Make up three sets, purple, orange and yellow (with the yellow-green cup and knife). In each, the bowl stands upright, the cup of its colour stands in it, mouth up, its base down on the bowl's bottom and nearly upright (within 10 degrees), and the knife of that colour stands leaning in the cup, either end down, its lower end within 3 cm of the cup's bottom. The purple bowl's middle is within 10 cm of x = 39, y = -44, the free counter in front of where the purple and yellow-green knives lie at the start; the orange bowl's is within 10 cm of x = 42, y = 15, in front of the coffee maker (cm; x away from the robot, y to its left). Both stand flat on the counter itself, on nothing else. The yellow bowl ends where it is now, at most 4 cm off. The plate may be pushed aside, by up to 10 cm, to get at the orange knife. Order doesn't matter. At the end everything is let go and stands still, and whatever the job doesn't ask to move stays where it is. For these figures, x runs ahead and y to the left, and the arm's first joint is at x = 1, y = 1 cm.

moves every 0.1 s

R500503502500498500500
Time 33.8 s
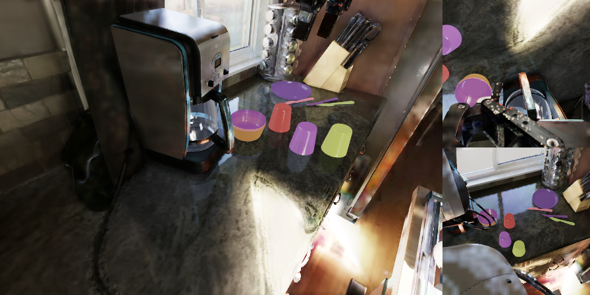C537 R539528357483599501433490427088e655467296

R500505505501495500500
R500512511502490500500
R499518516503485500500
R499525524504480499460
R499529528505476499460
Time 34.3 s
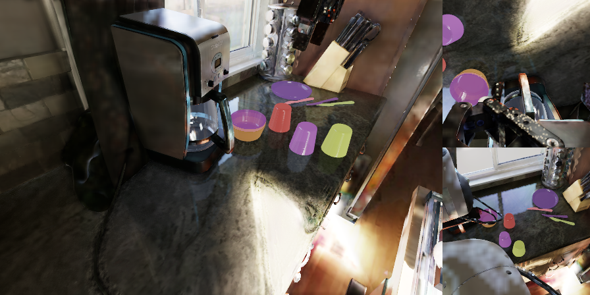C537 R539533360484599501444492418081e653466298

R498532530506473499460
R497533530506472499460
R497533529506471499460
R497532529506471499467
R497532529507471499477
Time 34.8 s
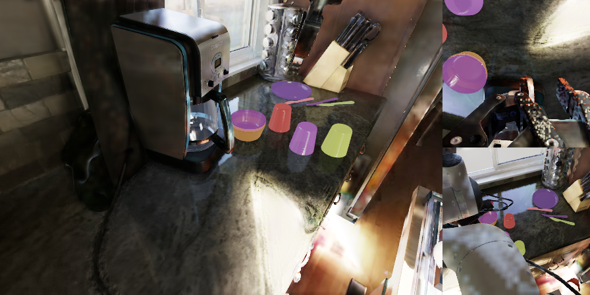C537 R539545371486599502474498403033e648465304

R497532529507471499486
R497532529506471499500
R497532529506471499500
R497531530506471499500
R497531530506471499500
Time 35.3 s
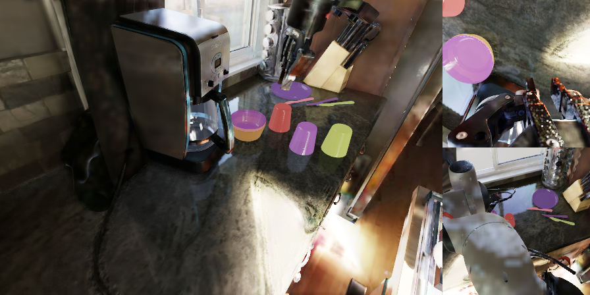C537 R538557381486599503509504401024e642464311

R497531530506471499500
R497532530506471499500
R497532531506471499500
R497532531506471499500
R496531531506471498500
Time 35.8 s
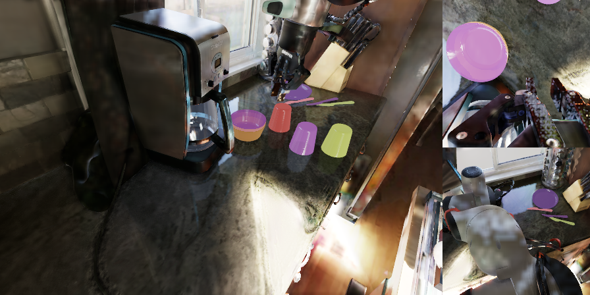C537 R538570391487599504543509410024e634465318

R495530531506471498500
R493529532506471498500
R492527531506473499500
R492519525504479499500
R492516522503482500500
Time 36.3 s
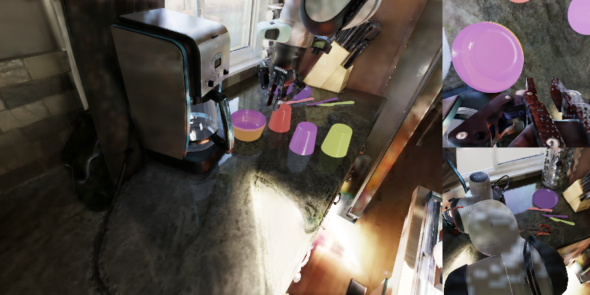C537 R539581400489599506569512429024e626466324

R492512519503484500500
R492511518503486501500
R493509516502488501500
R493506513501491501500
R493504512501493502500
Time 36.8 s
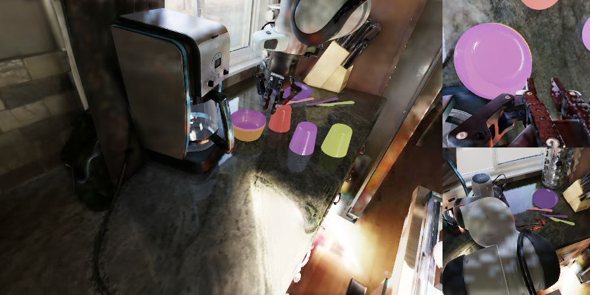C537 R538586404490599506579512440024e622468327

R494503512501493502500
R494504512501493502500
R495505513502493501500
R495506513502493501500
R495504512501495501500
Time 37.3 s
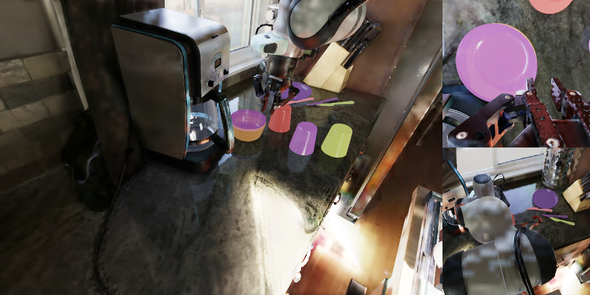C537 R537588406490599507584512447024e619468328

R496501510501497501500
R496499509
R496498508
R497497507
R497497507
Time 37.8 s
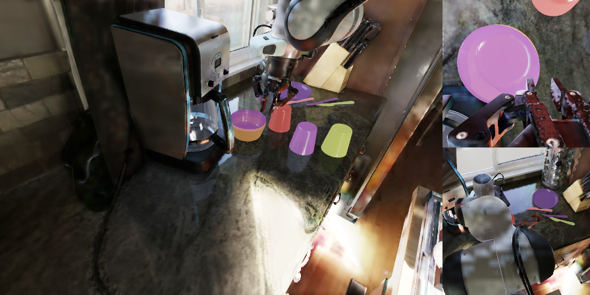C537 R537588407490599507585512448024e618469329

R498498506
R498499504
R499500502
hold
hold
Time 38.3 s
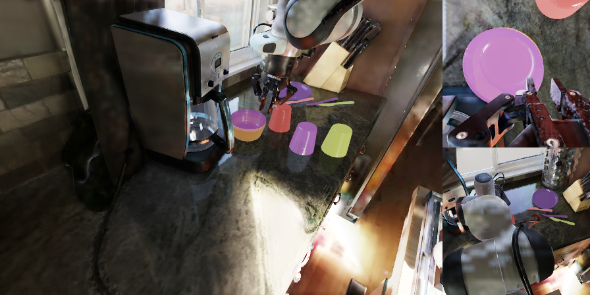C537 R536588409489599507585514449024e618469329

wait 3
R500503499
R500507499
R501514499
R502521499
R503527498
R504530498
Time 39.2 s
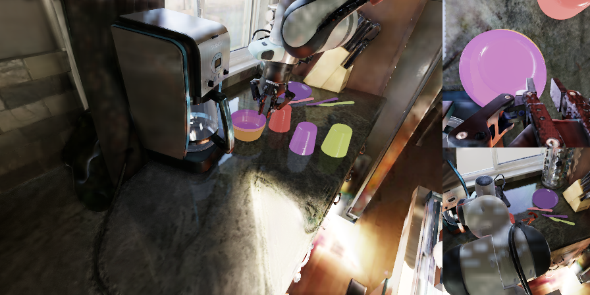C537 R536593409488599507585514449024e615470331

R504527497
R504523497
R503516496
R502511496
R502506495
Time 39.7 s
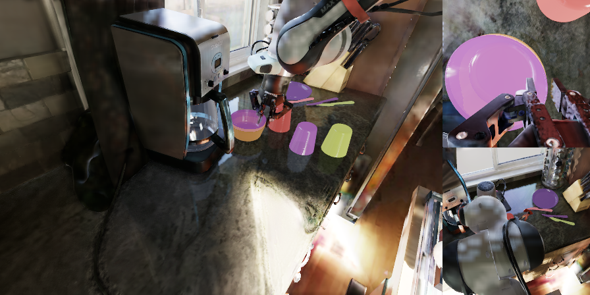C537 R537601410489599507585513449024e611472333

R502503495
R502501495
R502501495
R502501495
R502501495
R502500496500499501476
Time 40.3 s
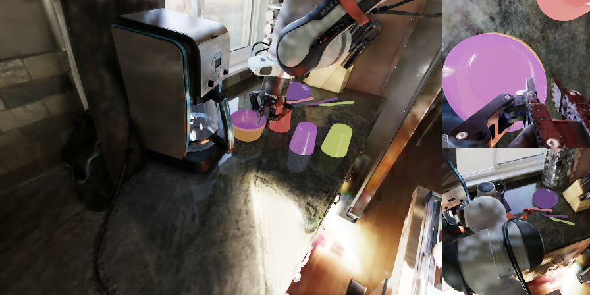C537 R537602409489599507585513449023e611472333

R502499497500499501476
R502497498500500501479
R502496498500500500488
R501496498
R500497498
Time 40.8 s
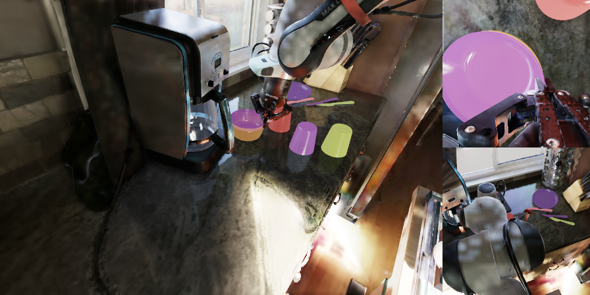C537 R537602409488599507585514449004e612472333

R500497499
hold
hold
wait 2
R501497500
R501494500
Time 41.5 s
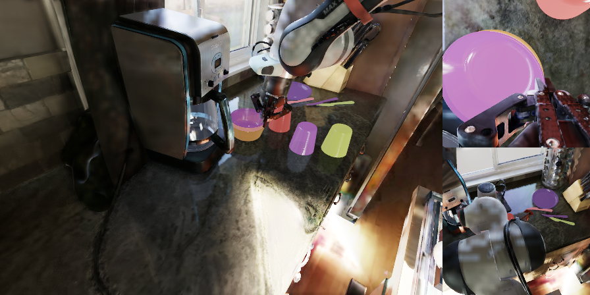C537 R537601409488599508585515449004e613472333

R501486500
R501479500
R501469500
R501461501
R501458502
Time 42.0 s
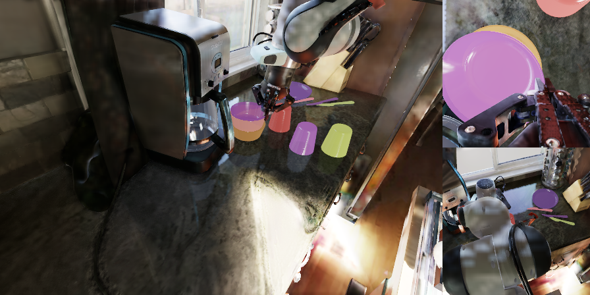C537 R537594408487599507586515450004e616470330

R501458503
R501463504
R501469505
R501480506
R501490506
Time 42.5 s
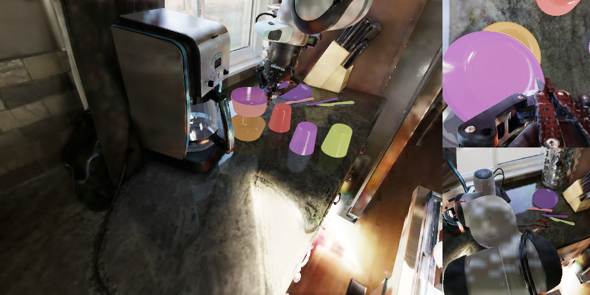C537 R537580407486599507586515451003e623467326

R501497506
R501500506
R500500506
R500500506
R499500506
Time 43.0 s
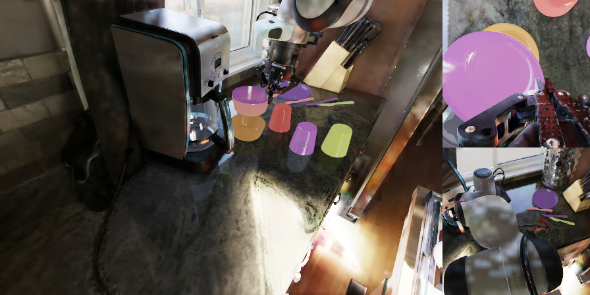C537 R537580407487599507585514450003e623467326

R498500506
R498502505
R498503503
R498503501
R498502500
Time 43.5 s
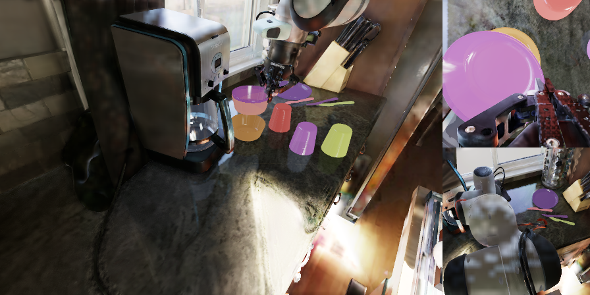C537 R537580409489599507585514449003e622468327

hold
hold
hold
hold
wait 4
R502499495499502501497
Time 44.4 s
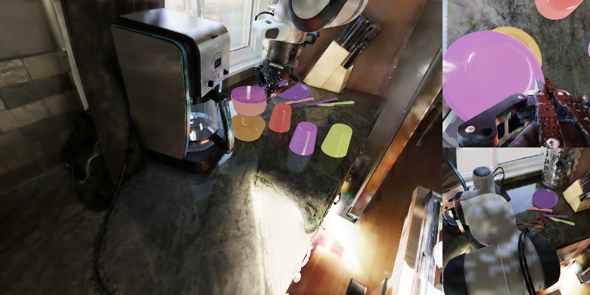C537 R537580409489599507585514449003e622468327

R504498491499505500497
R507497482499510500497
R509496473499514500497
R513496461498519500497
R516496453498523500497
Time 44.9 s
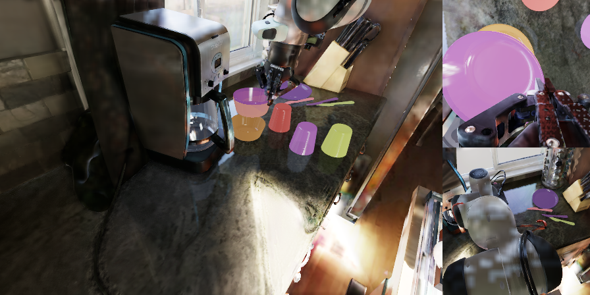C537 R537580403491599508576512436003e624467325

R517497449498526500497
R517499448499527500497
R517501449499527500497
R516503451499527500497
R515504453500527500497
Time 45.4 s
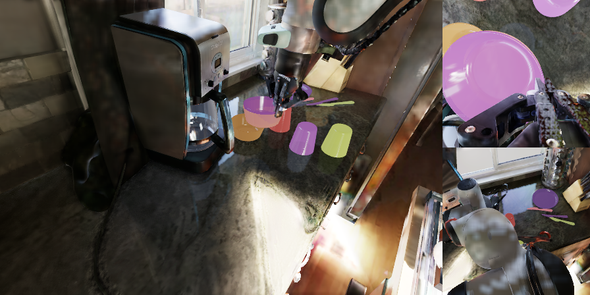C537 R541581387495600508549509413003e631465318

R514504455500527500497
R512505457500528500497
R511505459501528500497
R510505461501528500497
R509506463502527499497
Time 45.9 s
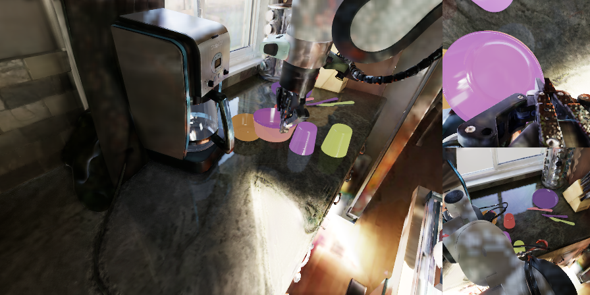C537 R542583372499600509515509402003e635464314

R508506465502527499497
R507507467502528499497
R505508469502528500497
R504509471503528500497
R503511473503528499497
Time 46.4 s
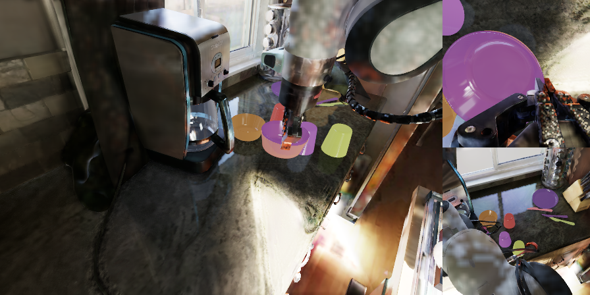C537 R540586359503599510479510403003e635464311

R502513475503527499497
R502520480503524499497
R501526484503521499497
R502523492502515499497
R500525496501510500497
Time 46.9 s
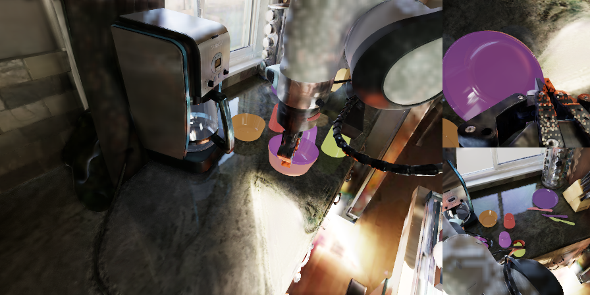C537 R540592350507599511454513412003e632464310

R499524500501506501497
R499524501501504501497
R500520501501503501497
R500518501
R500516501
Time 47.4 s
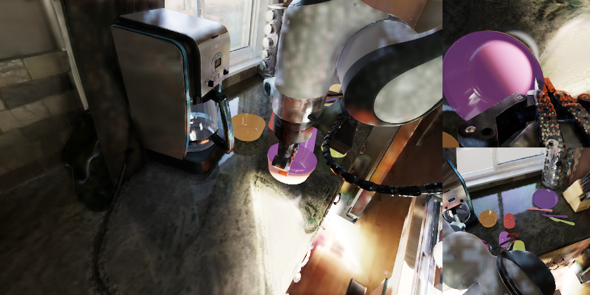C537 R540597350508599511449514415003e628465313

R500515501
R501515501
R501513501
R502513501
R502513502
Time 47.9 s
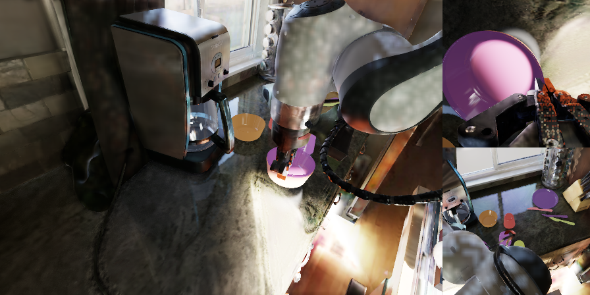C537 R539601350508599512449514415003e626465314

R502511501
R502509501
R501507501
R501505501
R501505501
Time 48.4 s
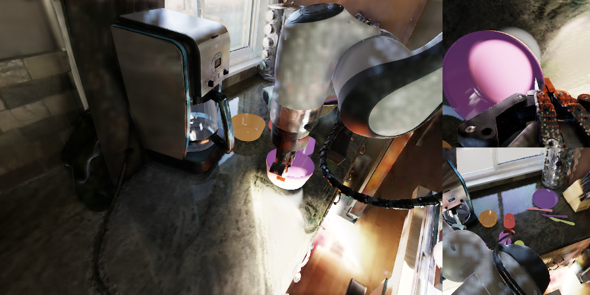C537 R539602350508599512449514415003e625465314

R502504501
R502503500500500501521
R501502500500500500521
R500500500500500500519
R500500500500500500510
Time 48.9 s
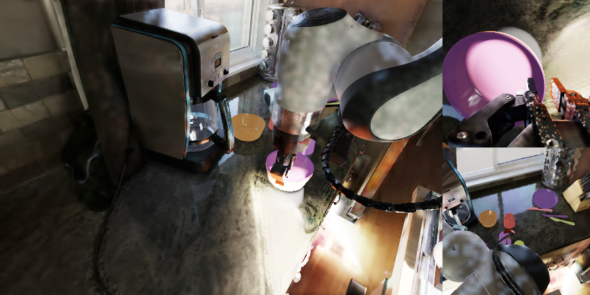C537 R540603350507599512449514415023e625465314

hold
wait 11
R500500500498500501500
R500499500497500502500
R500499500494500503500
R500498499491499505500
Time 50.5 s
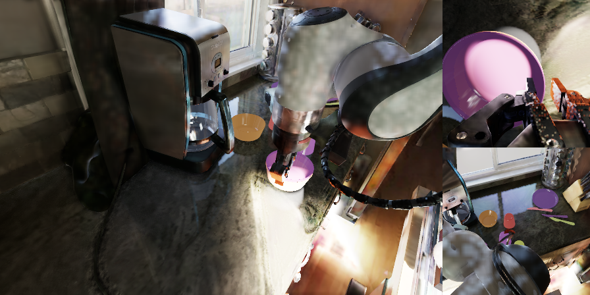C537 R539603350506599509448511416024e625465315

R500497499489498506500
R501496499488498508500
R501494498488498508500
R501493497489498508500
R501493496492498506500
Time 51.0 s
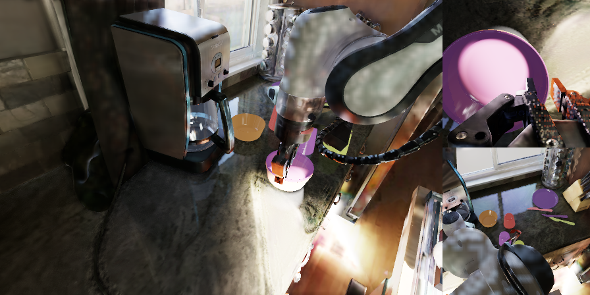C537 R539603351498600496447495415024e625465316

R501493495495498504500
R501494493497497503500
R500495493498497502500
R500495493499498502500
R500495493499498502500
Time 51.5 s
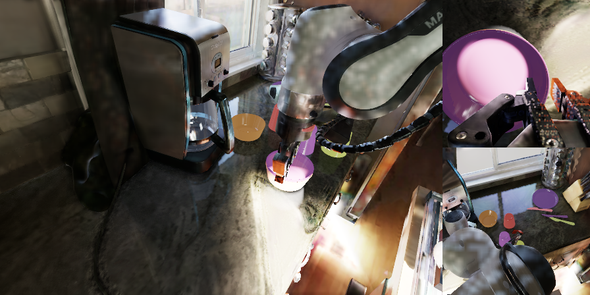C537 R539603351497600493448492415024e626465315

R501495494499498502476
R501496497499499501476
R501497499500500501479
R501499500500500500488
hold
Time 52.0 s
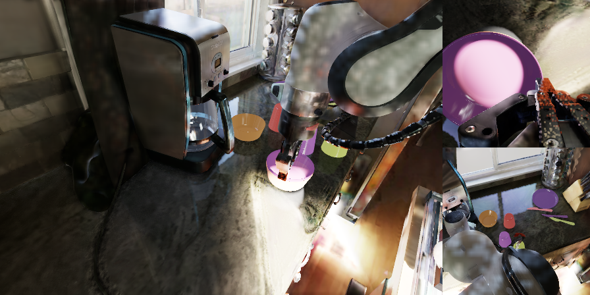C537 R540601350495600493449491415002e628465314

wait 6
R499497500
R499494500
R499486500
R499478500
R500467500
R500458500
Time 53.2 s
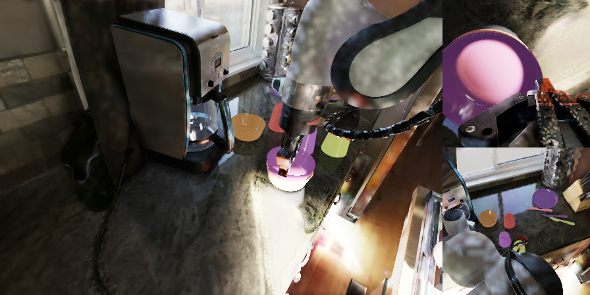C537 R539597350495600492449491414002e631465313

R501455500
R501454500
R502460500
R502465501
R502477501
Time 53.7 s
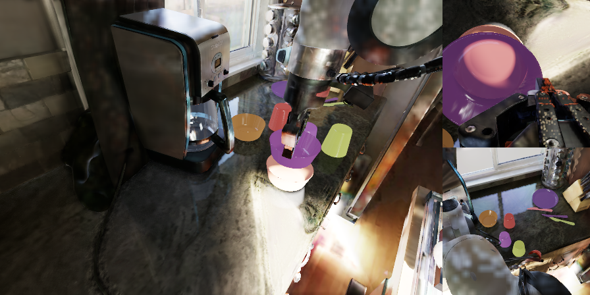C537 R539583349494600492450490414002e639464308

R502486501
R502493501
R502496501
R501497502
R501497502
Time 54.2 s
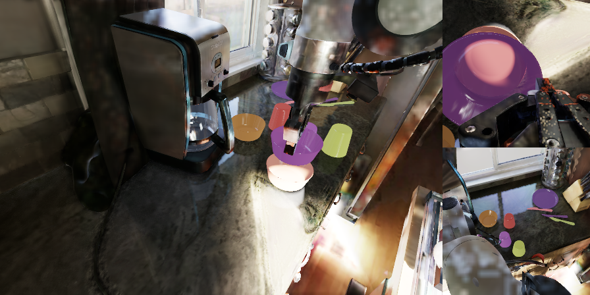C537 R539581349494600492450490414002e641464307

R500497502
R500498502
R500499502
R501500503
R501501503
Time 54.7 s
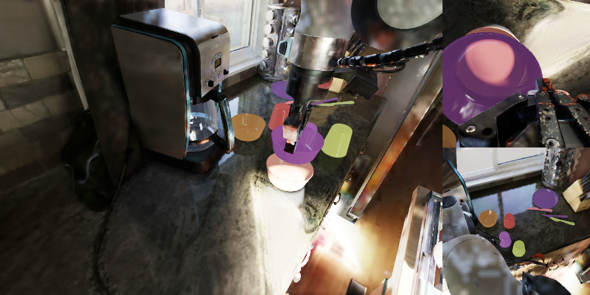C537 R539580349495600492449490415002e641464307

R501501502
R500501502
hold
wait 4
R501499502
R504496504
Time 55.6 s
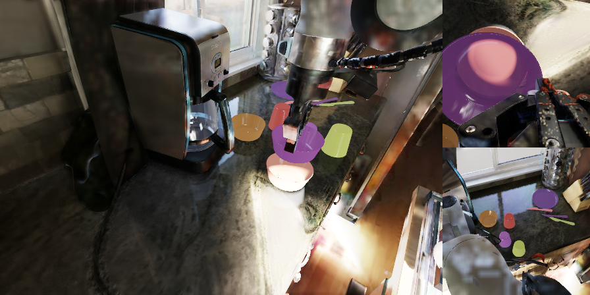C537 R540580350495600492448491415002e641464307

R509490509
R514484514
R521477520
R527472523
R531471525
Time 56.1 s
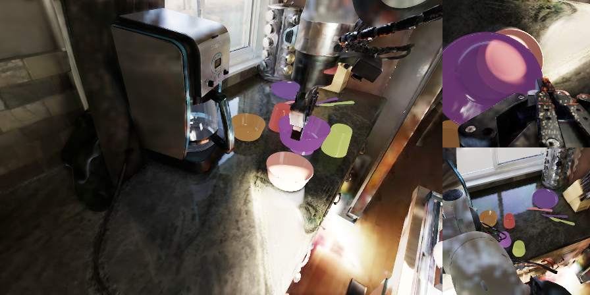C537 R545575357497600492447492416002e643464306

R534472526500497502498
R535476526500497502498
R535481526500497502498
R535486527500497502498
R535489527500497502498
